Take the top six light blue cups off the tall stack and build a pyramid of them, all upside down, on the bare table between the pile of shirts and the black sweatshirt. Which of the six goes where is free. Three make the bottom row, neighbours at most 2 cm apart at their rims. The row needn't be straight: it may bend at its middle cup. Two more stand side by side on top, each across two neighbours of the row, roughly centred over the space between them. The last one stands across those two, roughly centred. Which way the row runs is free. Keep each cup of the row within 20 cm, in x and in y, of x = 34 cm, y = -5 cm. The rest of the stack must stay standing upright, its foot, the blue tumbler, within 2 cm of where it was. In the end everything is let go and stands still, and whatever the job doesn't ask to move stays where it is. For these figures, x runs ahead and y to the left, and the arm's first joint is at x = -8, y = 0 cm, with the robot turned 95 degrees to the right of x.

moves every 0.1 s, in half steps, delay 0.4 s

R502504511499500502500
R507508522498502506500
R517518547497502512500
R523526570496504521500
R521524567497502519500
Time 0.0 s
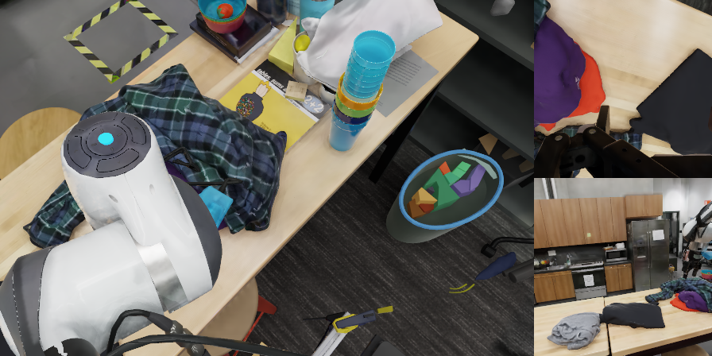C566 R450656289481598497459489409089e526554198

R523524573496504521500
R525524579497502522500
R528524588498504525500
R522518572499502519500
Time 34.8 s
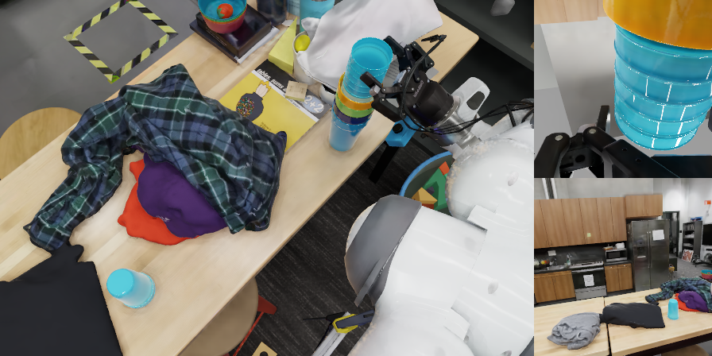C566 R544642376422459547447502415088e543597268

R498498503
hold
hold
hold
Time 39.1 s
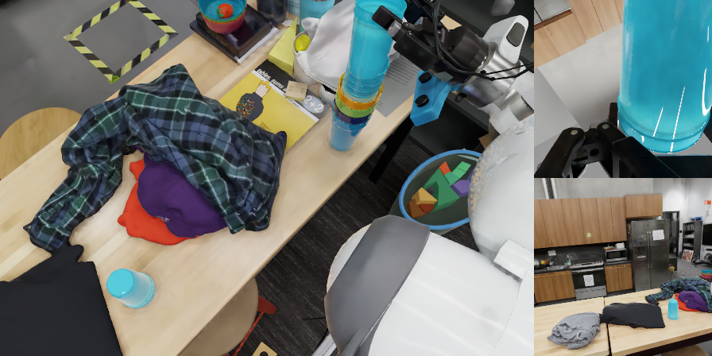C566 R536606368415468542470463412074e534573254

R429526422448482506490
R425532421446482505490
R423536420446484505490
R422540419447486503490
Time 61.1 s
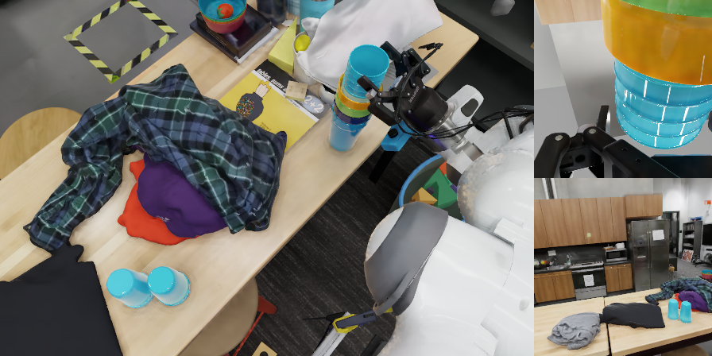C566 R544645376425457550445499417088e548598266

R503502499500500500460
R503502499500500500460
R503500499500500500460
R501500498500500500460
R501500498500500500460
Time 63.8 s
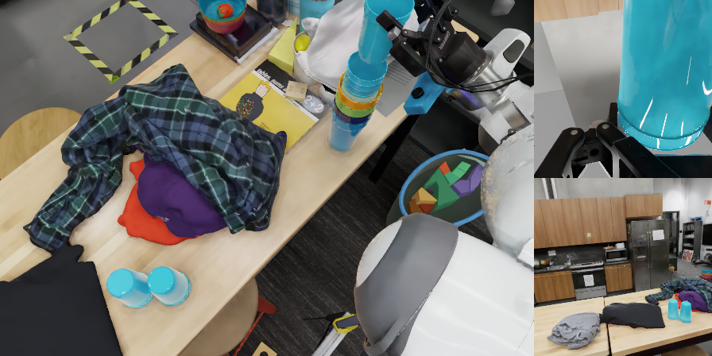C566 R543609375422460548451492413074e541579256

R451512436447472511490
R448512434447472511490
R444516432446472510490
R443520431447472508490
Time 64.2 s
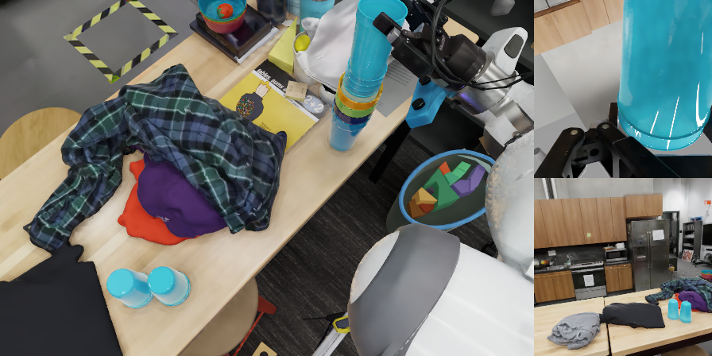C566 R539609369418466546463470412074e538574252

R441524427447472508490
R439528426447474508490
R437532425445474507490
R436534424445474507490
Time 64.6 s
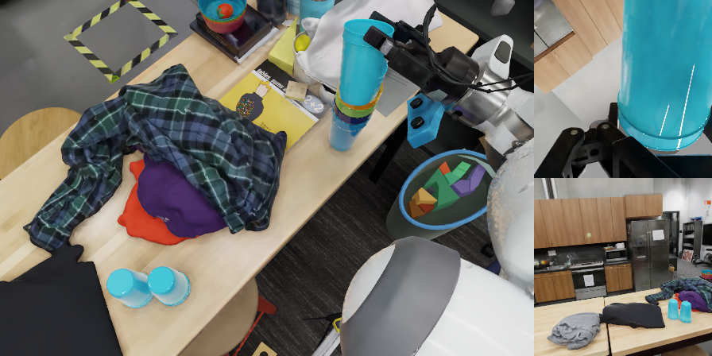C566 R533612362414473543476447418074e535570248

R437536422445476507490
R437540422443478506490
R435544421445478504490
R434548422443480503490
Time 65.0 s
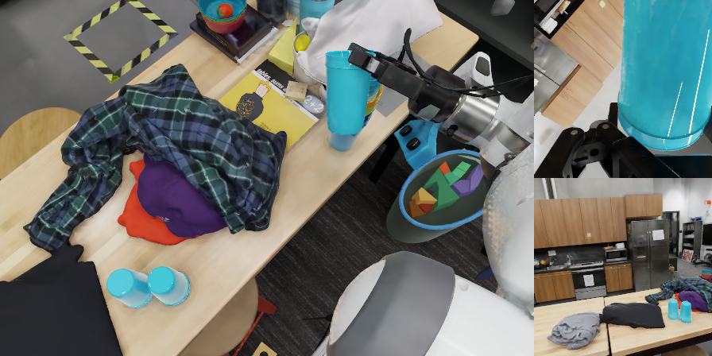C566 R525617353410480538488427432074e532566245

R433552424444482501490
R434554425442482500490
R449538442458488498490
R451538443458488498490
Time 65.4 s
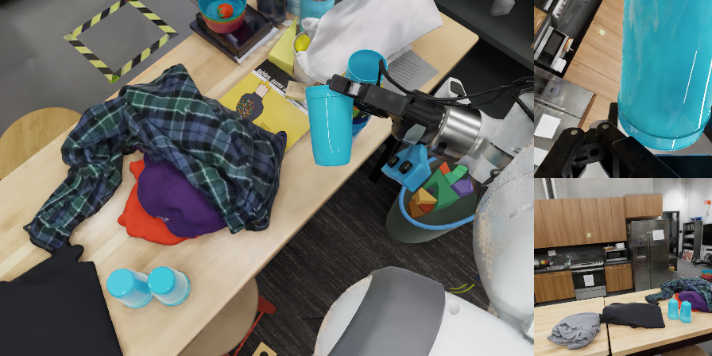C566 R518624343406486532497412453074e529564242

R451544441455488496490
R458536448462490496490
R453542445459490497490
R451548441456490497490
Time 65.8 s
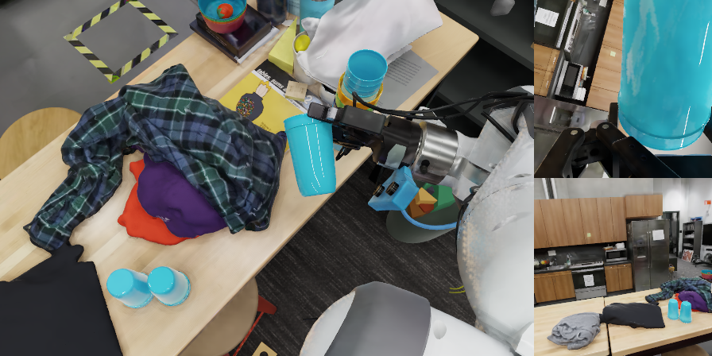C566 R510633334404492527501403476074e526561239

R456540447462490496490
R453544445460490495490
R451550443456490495490
R458542448460492495490
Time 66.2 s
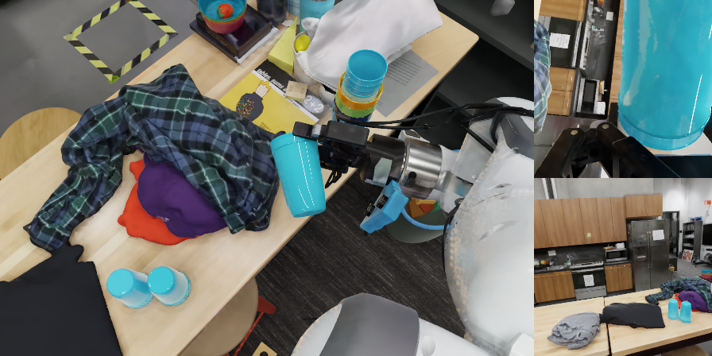C566 R505639329403497525501400492074e525560238

R454546446458492494490
R452552442456492495490
R458544448461492493490
R454548446458492494490
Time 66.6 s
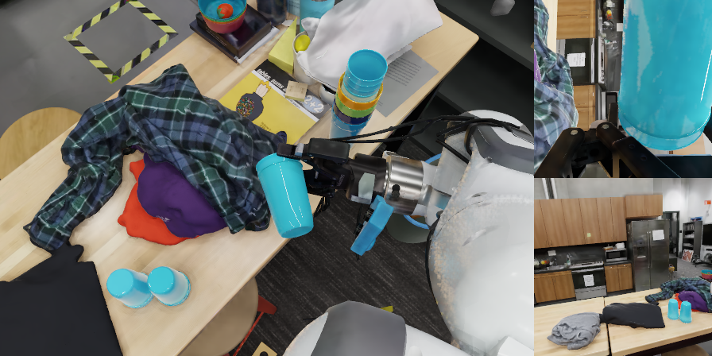C566 R498647322402503521500401512074e523560237

R454552443455492492490
R459544449461494493490
R458550448459494492490
R456554444455494492490
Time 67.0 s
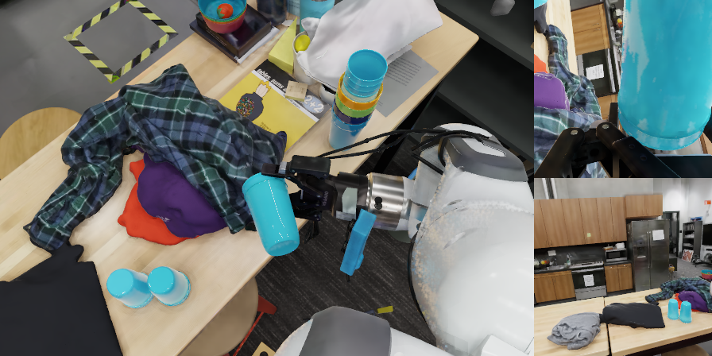C566 R493655316402507518498404528074e521559237

R461546450459494492490
R459552449458494491490
R457558450455496492490
R462550456461496493490
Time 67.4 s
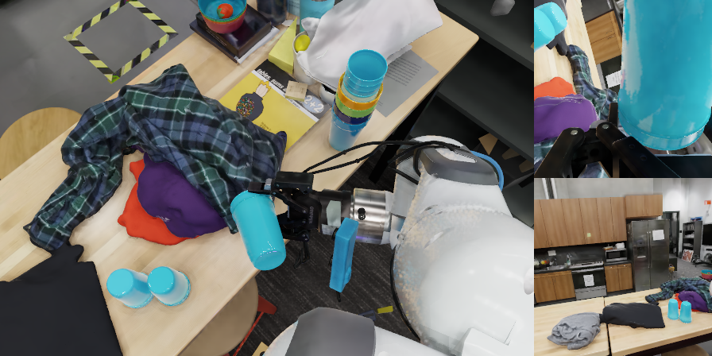C566 R488663310402512514495411546074e520559238

R459556453458496491490
R457566452453496491490
R464556460459496492490
R460562459458496491490
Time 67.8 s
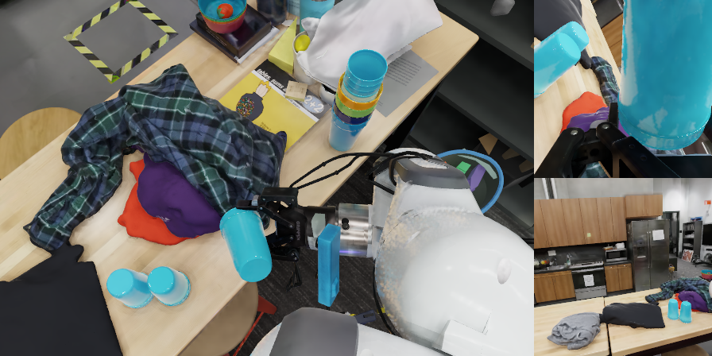C566 R482672304402519511492423563074e518559239

R460570459453498491490
R466558465461498493490
R463564466458500491490
R460570466453504491490
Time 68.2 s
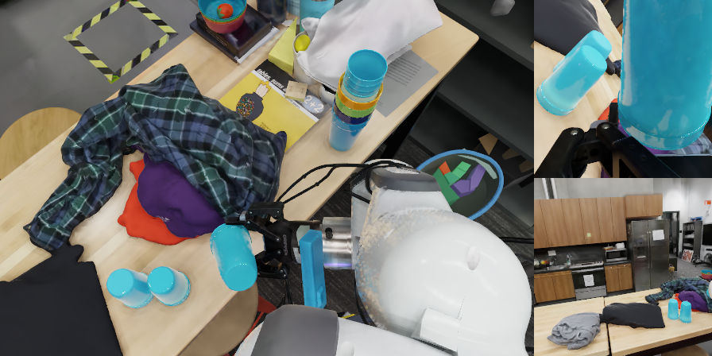C566 R478681298403525507489436576074e517560241

R466556475462504492490
R463562473459504492490
R463568473453506491490
R462578475448510487490
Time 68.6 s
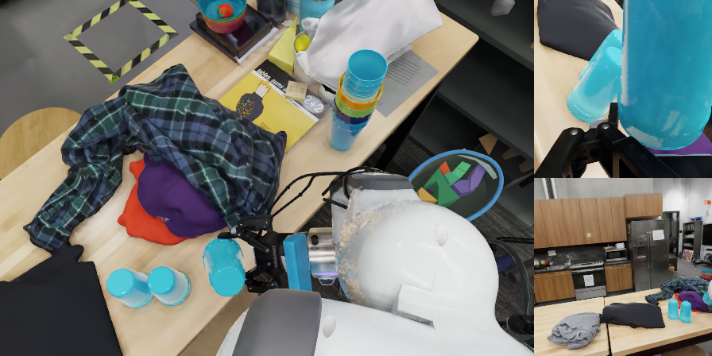C566 R474691294405530502487453587074e516562245

R460586473445512485490
R462584477448512487490
R467578481454510489490
R474560488466508494490
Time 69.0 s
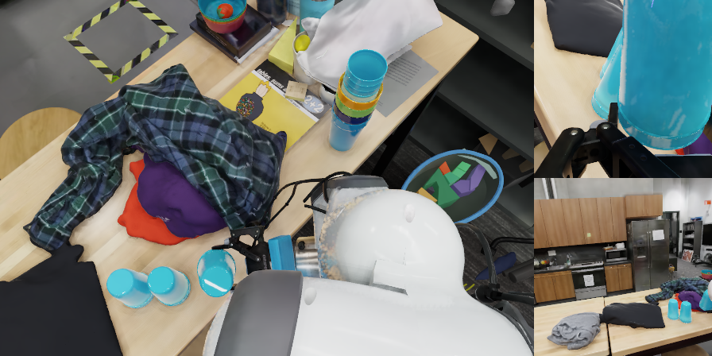C566 R470700290407536499488472595074e514565250

R481552497474506495490
R483546503481504497490
R486540507485502497490
R484534506487502498490
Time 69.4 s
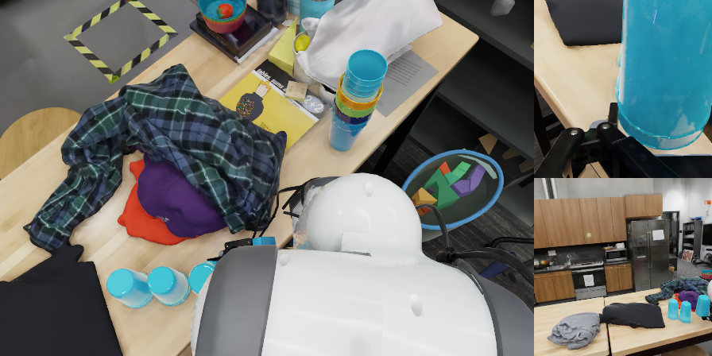C566 R467710286409541496492491599074e513568255

R484530506490502501490
R485528504493500500490
R487528506493500500490
R487524506
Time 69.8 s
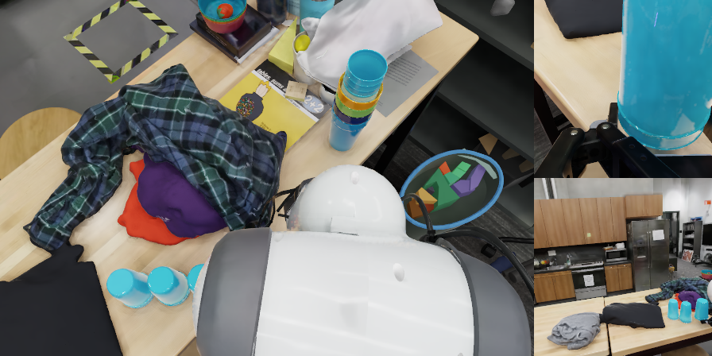C566 R467716286410543496494497600074e512572259

R487520506
R485520504
R485516504
R485514504
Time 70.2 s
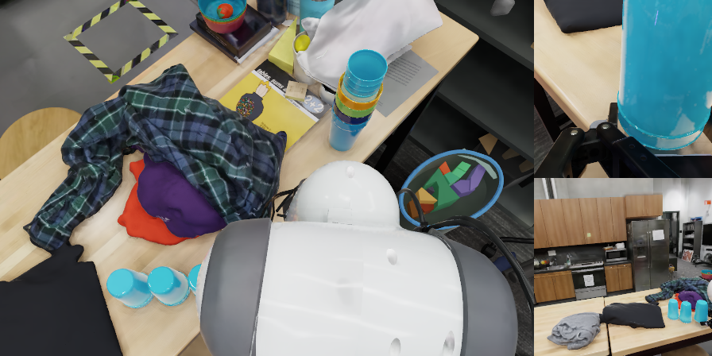C566 R467718286410543495494499600074e513574261

R486512503
R486510503
R486508503
R486508503
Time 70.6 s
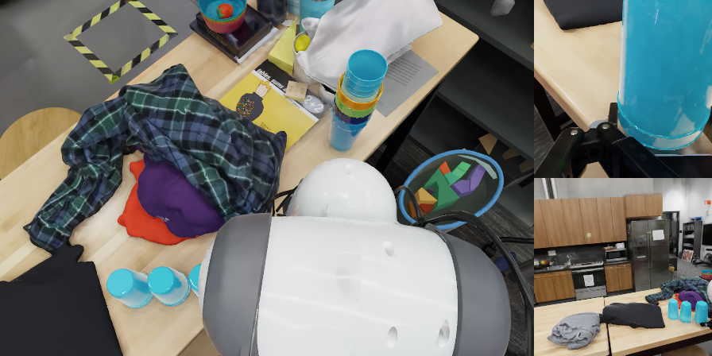C566 R467720286410543495495499600074e513575263

R489508502
R492506502
R496504502
hold
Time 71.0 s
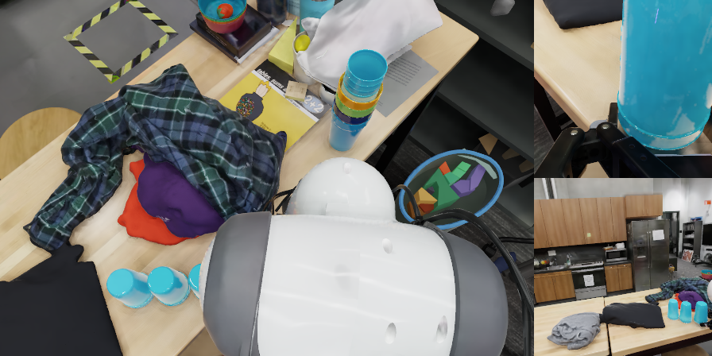C566 R466720286410543495494500600074e512576263

hold
hold
hold
hold
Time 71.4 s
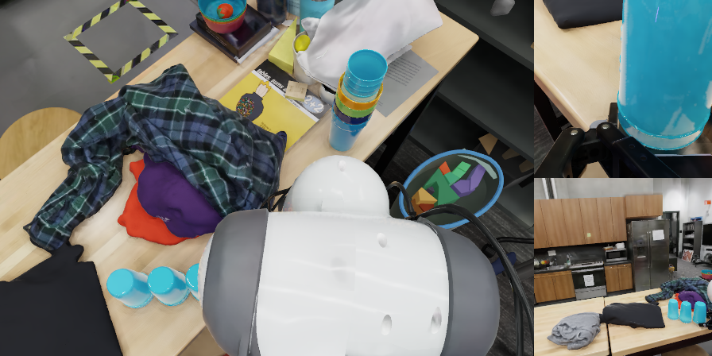C566 R465721287410543494494500600074e512577264

hold
hold
hold
hold
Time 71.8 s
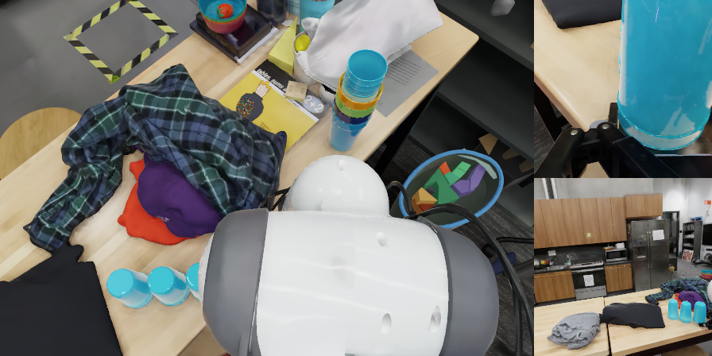C566 R465721287410543494494501600074e512577265

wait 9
R501496498500500500515
R501498498500500500515
R501498498500500500515
R501498498500500500509
hold
hold
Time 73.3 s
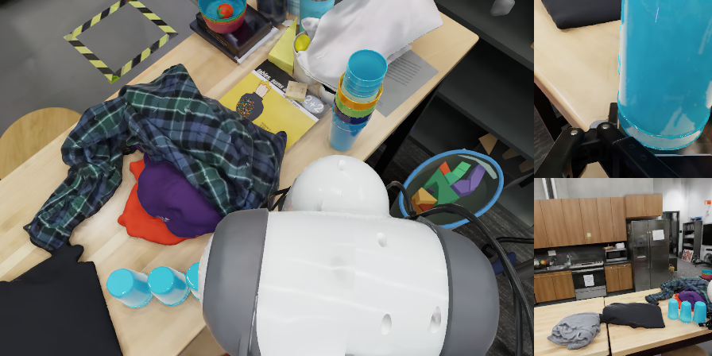C566 R465721287410543494494501600079e512577264

R501500496
R501500496
R501500496
hold
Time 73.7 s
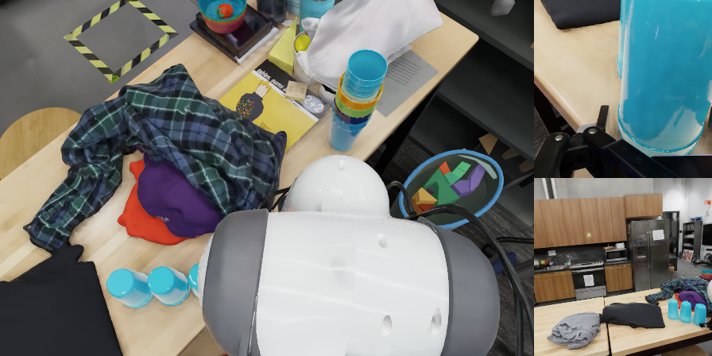C566 R465721287410543494494501600088e513576264

hold
R510494499
R517488499
R538472501503498502500
R554458502
R564438504512496508500
R568424507518494509500
R560416507530490513500
R552414505541488518500
R546414507548486518500
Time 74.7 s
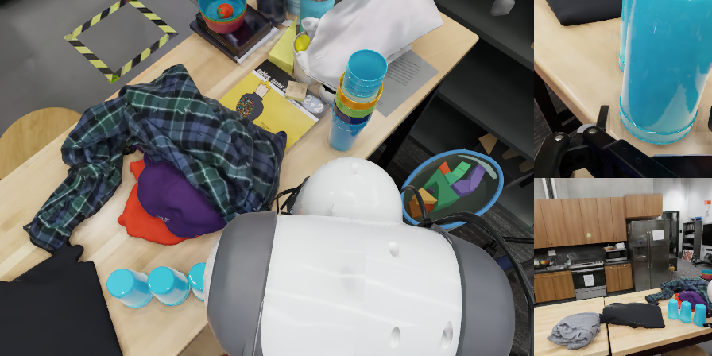C566 R472718288410543495494499600088e514574261

R545420508553486518500
R550424514554486519500
R553426518555486518500
R559430527555488518500
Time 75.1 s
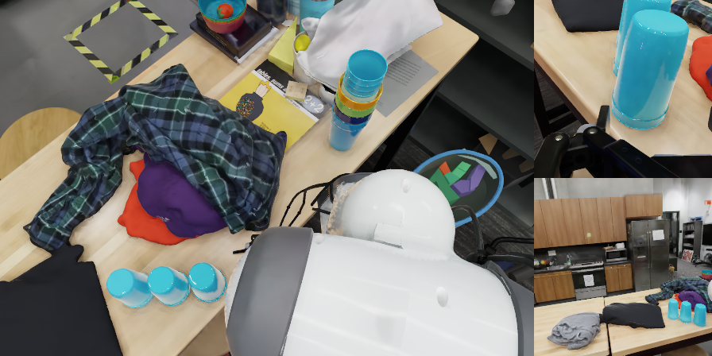C566 R481706290408538498491482598088e518569255

R566432534557488516500
R570436539558490514500
R573440542558490514500
R576444545558490514500
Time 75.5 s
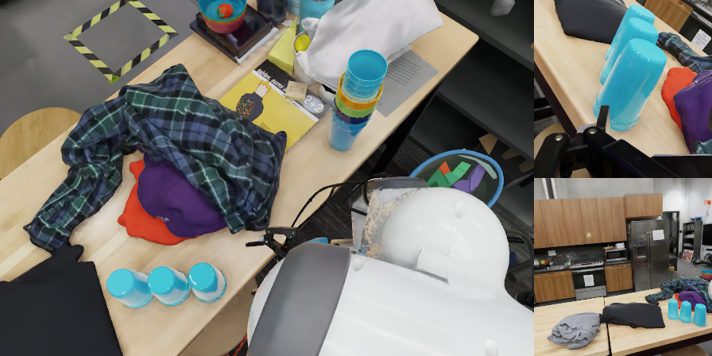C566 R490694293405530504489454588088e523566249

R577448546557492512500
R578454549557492512500
R578460549557494512500
R558480536541492510500
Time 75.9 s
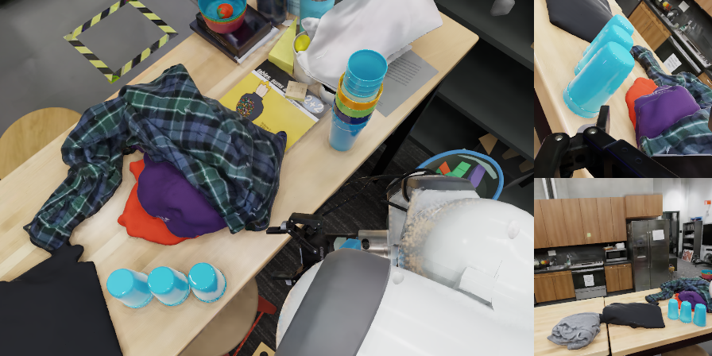C566 R500684299403523510491431572088e526565247

R559486537542494509500
R562486544547494509500
R551492536538494508500
R558490543539498509500
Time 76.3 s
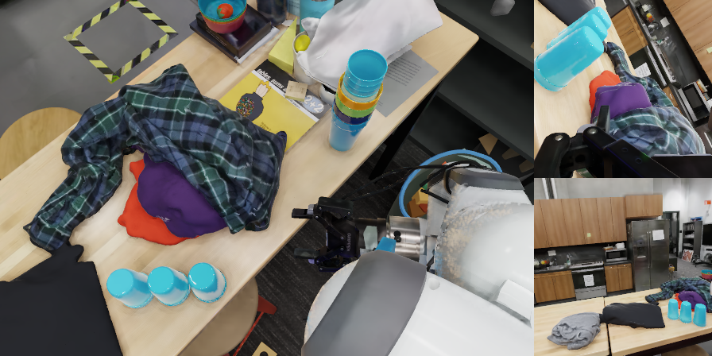C566 R510676305402517515493415553088e530566246

R564486552547500509500
R572482562554502509500
R579480569557504509500
R581482570558504510500
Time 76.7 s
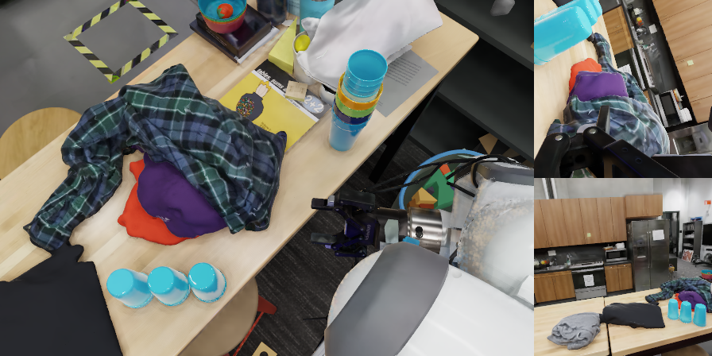C566 R517673308402513516494408539088e534569247

R578486571559504508500
R574490573559506508500
R571492574560506507500
R568494571560508507500
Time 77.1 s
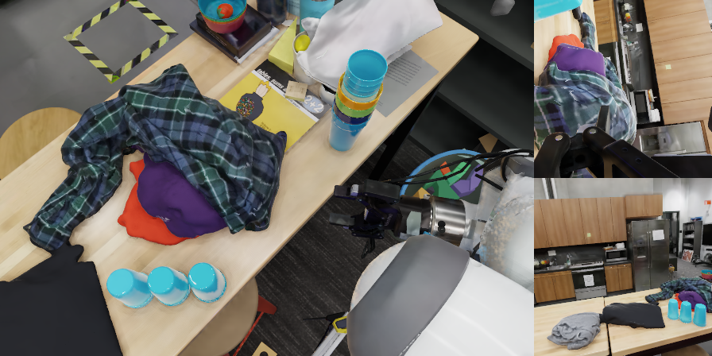C566 R527667316403507522496401515088e538572249

R568494571562508505500
R564496569562508505500
R563498571563510503500
R560500569561510502500
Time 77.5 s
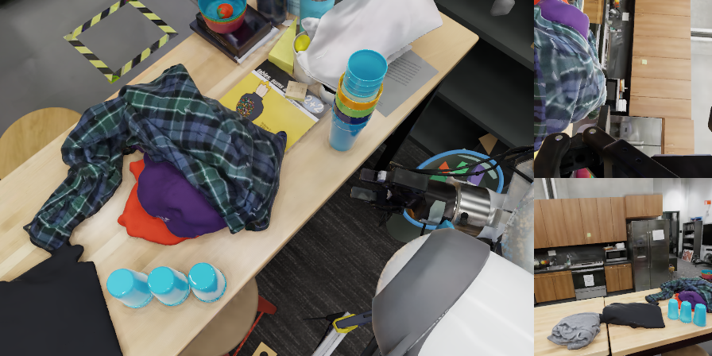C566 R538663326404499529497401485088e545578252

R558502568561512502500
R554504567562514500500
R551506565562514500500
R546506562560516499500
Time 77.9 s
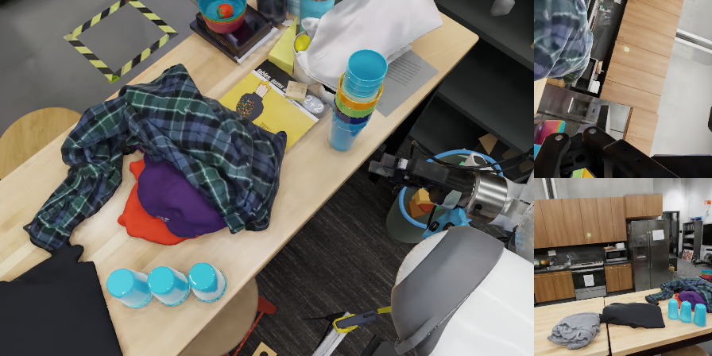C566 R547660335406491534494409460088e550584254

R544508560560516499500
R539508560560518497500
R536508558560518497500
R532508557561520495500
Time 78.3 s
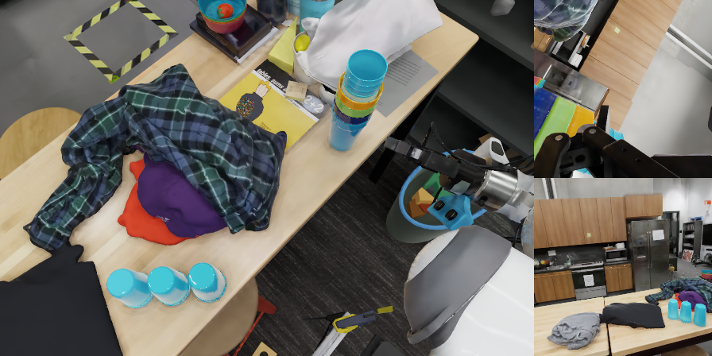C566 R552659342409485539488420441088e554589255

R528510555559520494500
R524512554559522494500
R519514554558524493500
R515514553559526491500
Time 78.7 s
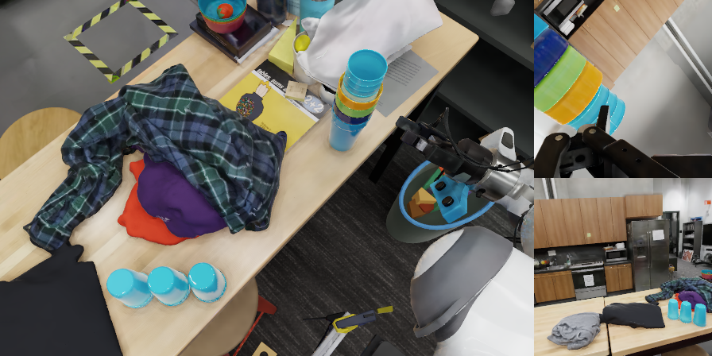C566 R558657351413477544477441423088e557595256

R512516551557526490500
R509518540543520493500
R506520538539520492500
R506520535536520493500
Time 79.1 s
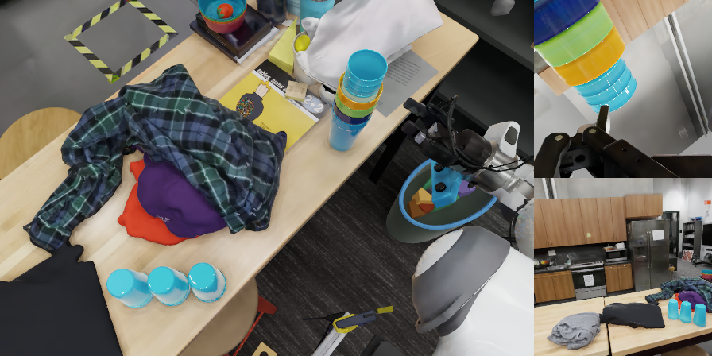C566 R559656356416470546467460415088e558599258

R506518535536520493500
R504518529528516494500
R503520528528516494500
R503520528528518494500
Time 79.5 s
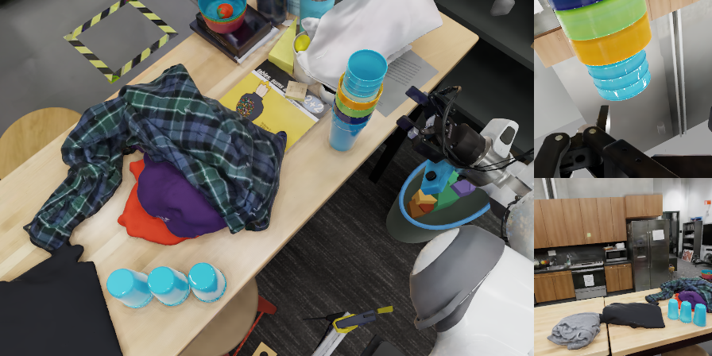C566 R559655360420465548458477412088e559602259

R502520530528518494500
R501520527525516495500
R501522524522514496500
R503522521518512498500
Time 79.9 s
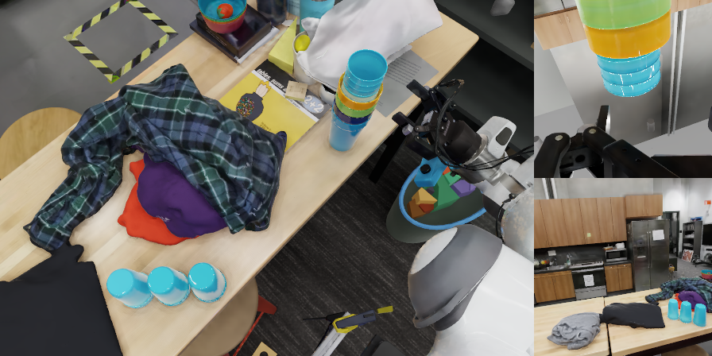C566 R559655363422462549452488413088e559603259

R502522518514508497500
R503522517511506498500
R504522515510506499500
R504522515508506498500
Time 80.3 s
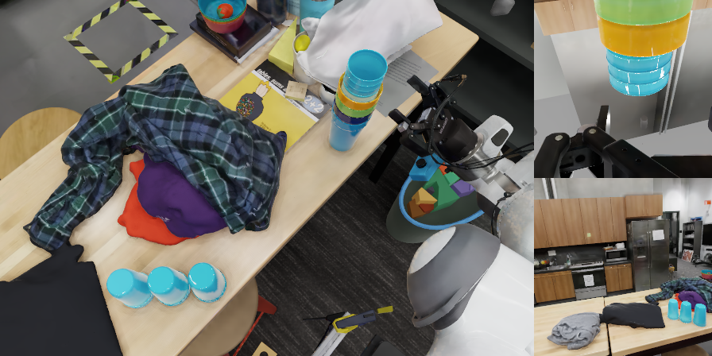C566 R558655365424459550447496415088e559603260

R504522515508506498500
R503520514507504500500
R503516509
R501508506
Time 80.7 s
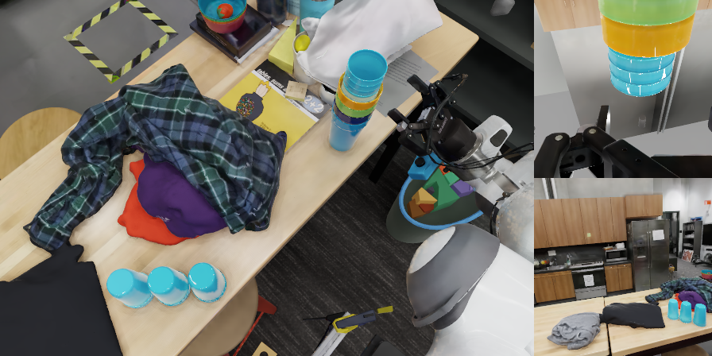C566 R559655365424459551446497416088e559605260

hold
R501496498
R499492497
R499494497
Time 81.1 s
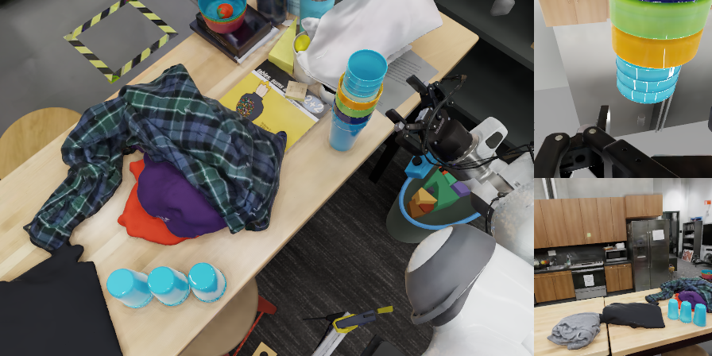C566 R559658367425458551444499417088e560607261

R498496496
R498496496
R498498496
R498498496
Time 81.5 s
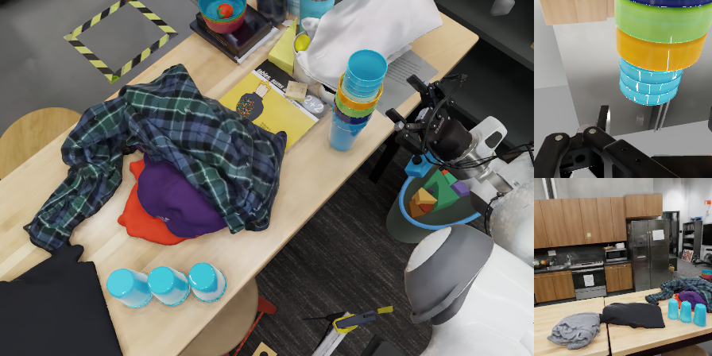C566 R559658367425457550444500417088e560608261

R498498496
R498498496
R498498496
R498498496
R498498496
R498498496
R498500496
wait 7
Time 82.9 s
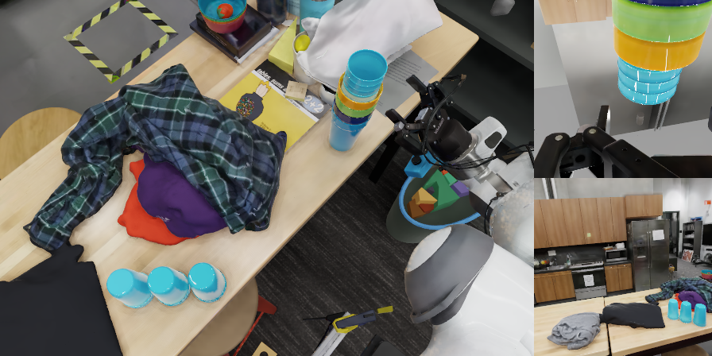C566 R559658367425457550444499417088e560608261

hold
hold
hold
R490496508
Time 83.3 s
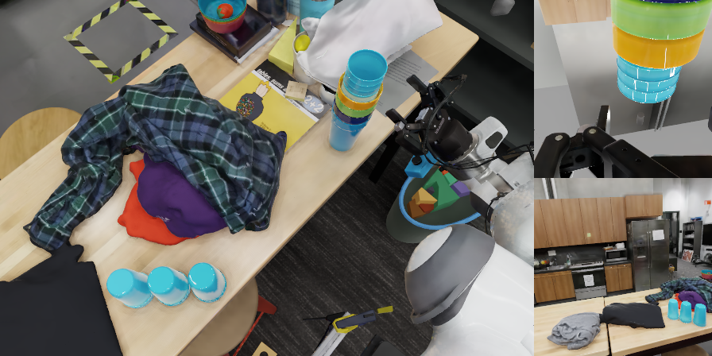C566 R559657367425457551444499417088e559607261

R480490516
R462480528
R448472538
R456474538
R460476538
R470480535
R476482532499506502500
R480486530499506502500
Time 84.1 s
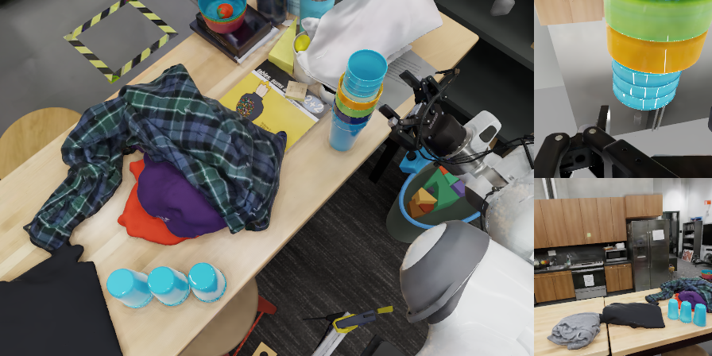C566 R552654370423458548447500415088e557605262

R484488528499506502500
R485490526497506501500
R486492524497506501500
R488490526499506502500
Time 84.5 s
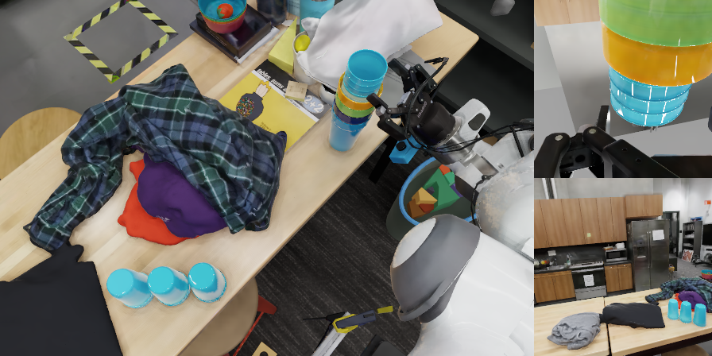C566 R548651372423458548447500415088e555603263

R488490526499506502500
R489492524499506502500
R493496522499506502500
R498498518499506502500
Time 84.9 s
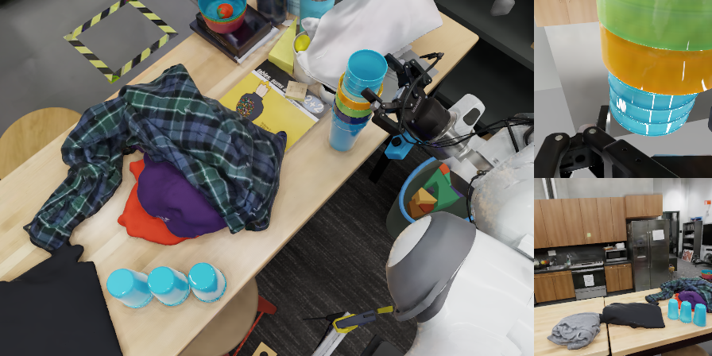C566 R546650374423458548447500415088e554602264

R501498517499506502500
R502498516499506502500
R502498516499506502500
R501498513
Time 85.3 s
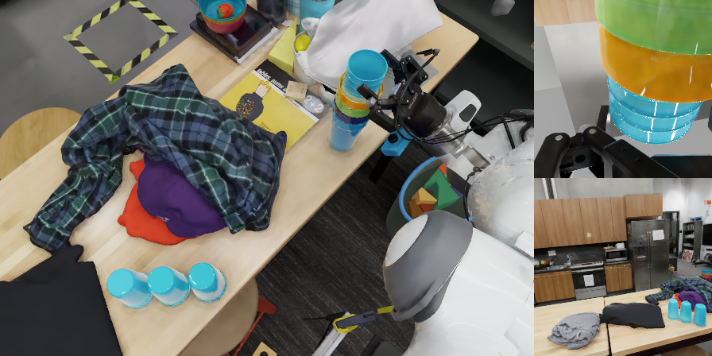C566 R544649375423458548447500415088e553601264

R500498507
R501500503
R502500501
hold
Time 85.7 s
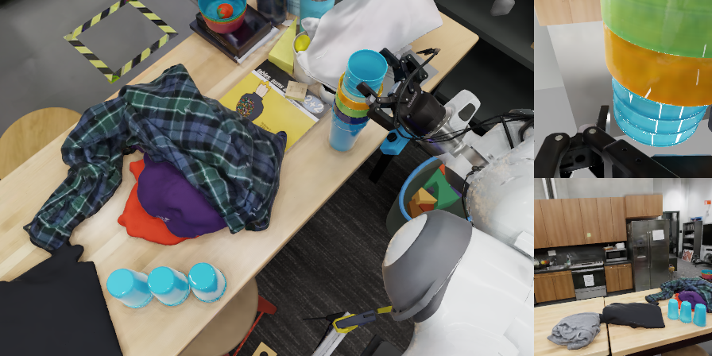C566 R544649376424457550445500416088e553601264

hold
R501500498500500500460
R501500498500500500460
R501500498500500500460
